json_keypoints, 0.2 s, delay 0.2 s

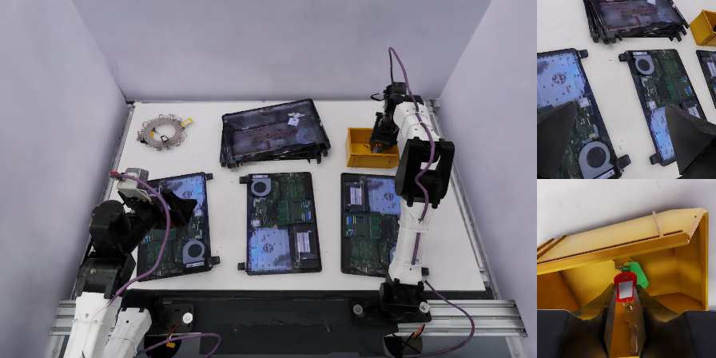R 499 -365 49, 32 -5 -95, -37 -92 -8, 20. L 233 220 233, 88 -39 -28, -28 -89 35, 94. Camera -165 -11 950, 53 0 -85, -4 -100 -3
{"right": {"points": [460.4, -359.7, 162.3, 506.2, -346.6, 50.4, 491.2, -383.9, 47.1]}, "left": {"points": [127.8, 266.3, 266.6, 216.9, 168.8, 252.3, 249.2, 271.0, 212.8]}}

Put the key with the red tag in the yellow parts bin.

{"right": {"points": [462.8, -362.0, 164.6, 507.2, -358.1, 52.8, 499.9, -376.6, 51.0]}, "left": {"points": [127.7, 266.4, 266.5, 216.9, 168.8, 252.3, 249.2, 271.0, 212.9]}}
